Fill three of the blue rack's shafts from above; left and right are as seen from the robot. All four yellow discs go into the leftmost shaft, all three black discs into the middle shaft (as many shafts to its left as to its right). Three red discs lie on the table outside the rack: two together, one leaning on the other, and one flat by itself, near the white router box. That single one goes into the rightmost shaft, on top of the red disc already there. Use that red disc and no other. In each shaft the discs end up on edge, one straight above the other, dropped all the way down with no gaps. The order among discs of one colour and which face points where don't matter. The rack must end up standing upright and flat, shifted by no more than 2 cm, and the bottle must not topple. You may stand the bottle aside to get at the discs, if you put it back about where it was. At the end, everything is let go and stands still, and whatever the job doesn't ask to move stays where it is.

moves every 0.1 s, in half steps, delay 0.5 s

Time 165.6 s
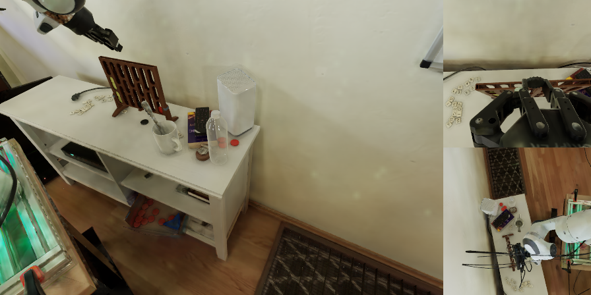C544 R410569444527578557589502454031e384441337

R521518511
R521512511503498495490
R523510510503498495490
R523506510503498495490
R523506510503498495490
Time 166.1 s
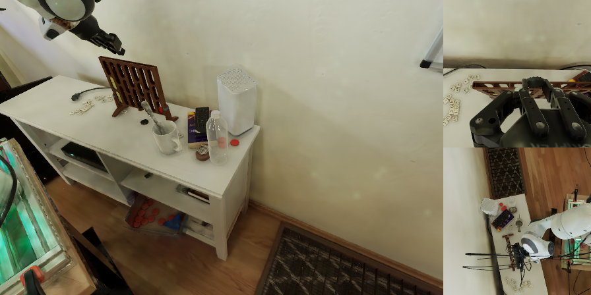C544 R410573445526578558590502457031e390443338

R517506509
R511504507
R504502505
hold
hold
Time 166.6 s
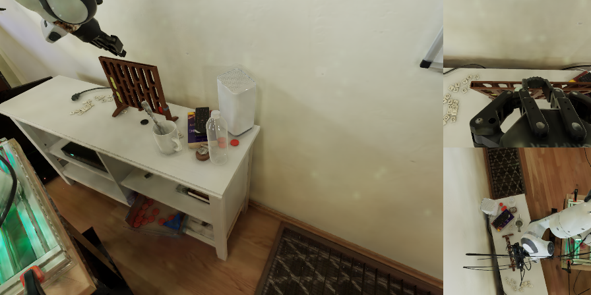C544 R411574446526577558591501458031e392444338

hold
hold
hold
hold
hold
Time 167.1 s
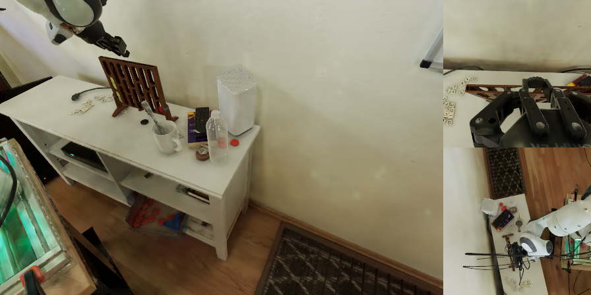C544 R413575447526576559591501459031e395445338

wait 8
R498502497
R498502497
R498502497
R498508494
R497514492
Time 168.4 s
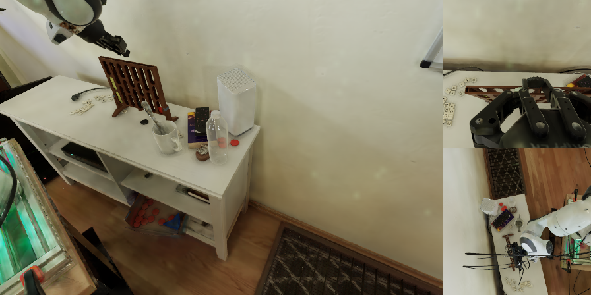C544 R413575447527576559591501458031e395445338

R497516492
R499512496
R502510499
R504506502
R504506502
R504506502
R504506502
